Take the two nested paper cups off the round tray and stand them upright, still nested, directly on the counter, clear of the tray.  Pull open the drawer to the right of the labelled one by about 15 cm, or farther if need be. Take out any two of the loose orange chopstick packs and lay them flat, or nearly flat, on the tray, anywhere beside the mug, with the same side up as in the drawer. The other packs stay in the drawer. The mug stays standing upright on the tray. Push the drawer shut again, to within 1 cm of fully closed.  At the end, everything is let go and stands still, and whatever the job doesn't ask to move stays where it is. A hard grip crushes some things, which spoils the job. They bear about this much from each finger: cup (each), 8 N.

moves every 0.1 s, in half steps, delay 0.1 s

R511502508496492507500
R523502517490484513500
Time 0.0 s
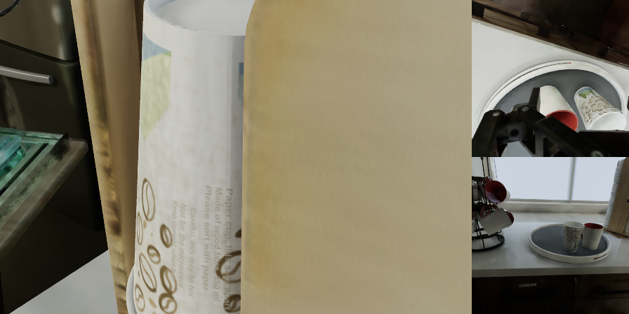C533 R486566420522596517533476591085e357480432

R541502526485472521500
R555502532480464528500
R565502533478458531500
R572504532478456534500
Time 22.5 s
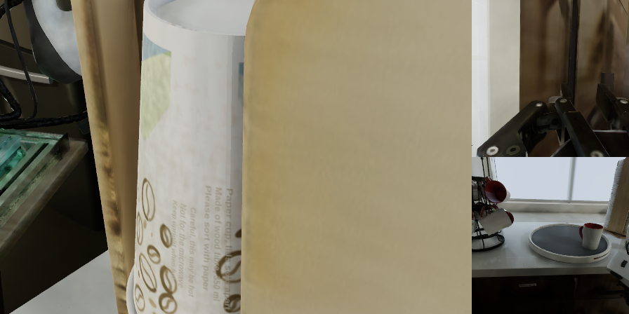C533 R476641424525581446435555553030e419483434

R511520500
R508518500
R506514500
R504508501
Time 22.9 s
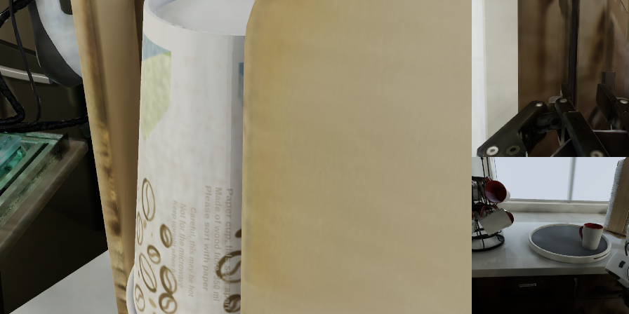C533 R477643424524581446436555554030e421484434

R503502503
hold
R499496501
R497494500
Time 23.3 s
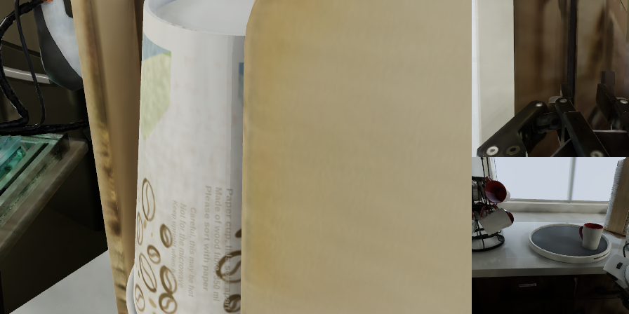C533 R478644424524581447436555554030e423485434

R499494499
R497494497
R497494497
R497494497
R499494499
R499494499
R503516486
R508538472
R512552465
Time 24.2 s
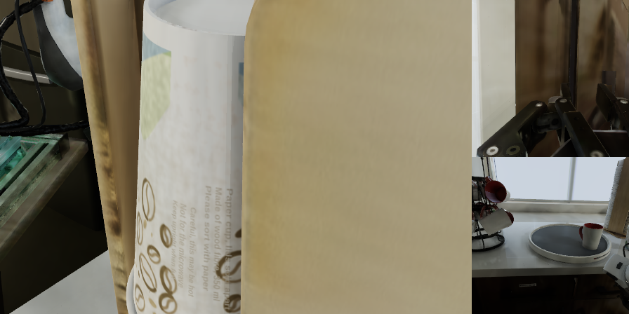C533 R478644424525581446436555553030e423486434

R512566465
R515570470
R518572473501504504500
R515558484501504504470
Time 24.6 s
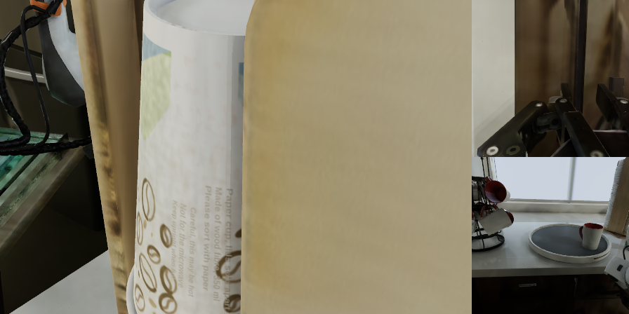C533 R479649418526580446436556553030e428489434

R513544493503502503471
R510532498503502503474
R507522501503502503484
R503522503503502503491
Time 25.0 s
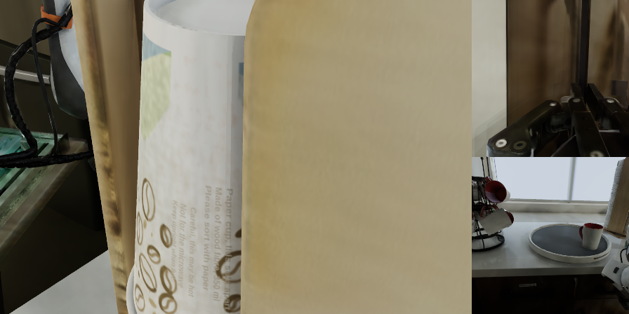C533 R480653416525580445437556553010e433492434

R503522503503502503491
R503522503503502503491
R503522503
R503522503
R503522503
R503522503
R483522520
R464522537
R440522556
R417522576
R416522577504500504491
R406522584506500506491
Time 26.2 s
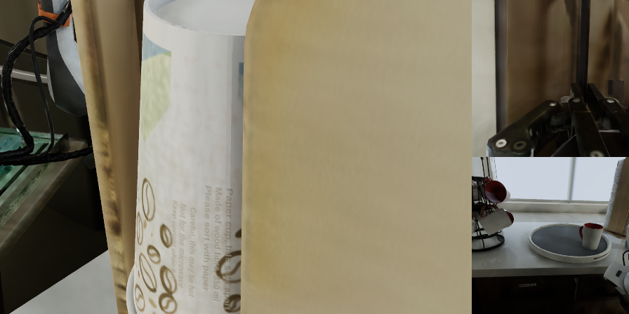C533 R477653419526579444437558553010e432491435

R402522589506500506491
R416522577506502506491
R413522580506502506491
R410522583506502506491
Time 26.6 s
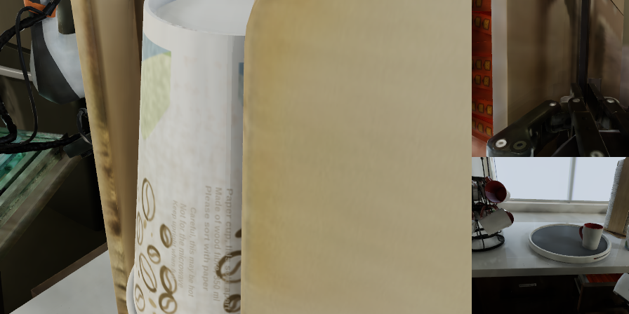C533 R467653427526579445437558552010e429490439

R422522571506502506491
R416522577506502506491
R412522581506502506491
R422522571504502507491
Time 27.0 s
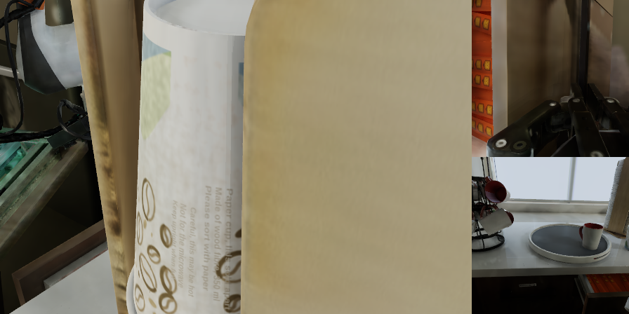C533 R459653435526579445437558553010e427489443

R422522571504502507491
R423522573504502507491
R440522559506502506491
R455522546506500506491
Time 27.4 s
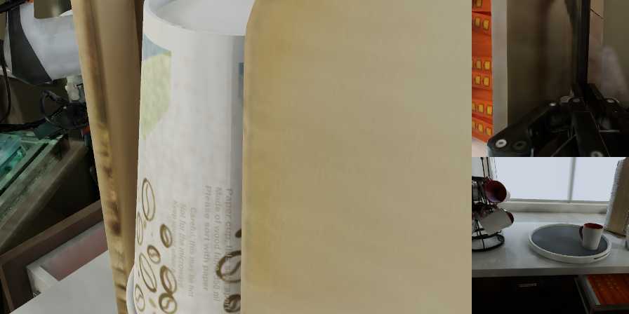C533 R451653442526579444437558553010e425489446

R468522533506500506521
R476522527504502507521
R479522524504502507520
R486518517503502506510
